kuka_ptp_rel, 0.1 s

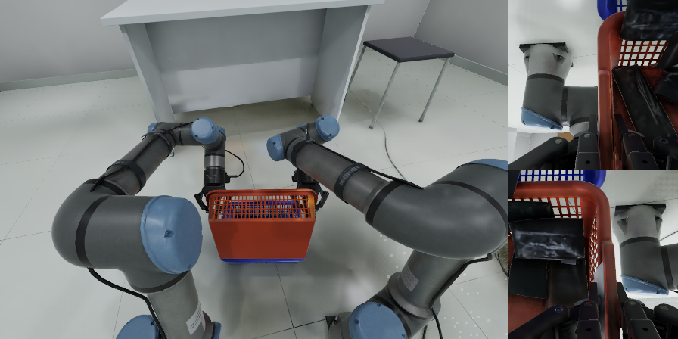R joints -65 -100 -94 -129 113 16, 301 -195 269, -83 3 -55, -4 -100 0, 17. L joints -95 -105 -87 -134 88 -3, 315 132 268, -83 4 -55, -5 -100 0, 17. Camera -80 -12 894, 70 0 -71, -4 -100 -3

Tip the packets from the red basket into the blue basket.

R: PTP_REL {A1 -0.71, A2 -3.56, A3 2.86, A4 -3.72, A5 0.04, A6 -2.07}
R: GRIP(0.4)
L: PTP_REL {A1 0.04, A2 -3.54, A3 2.96, A4 -3.42, A5 0.03, A6 0.21}
L: GRIP(0.0)
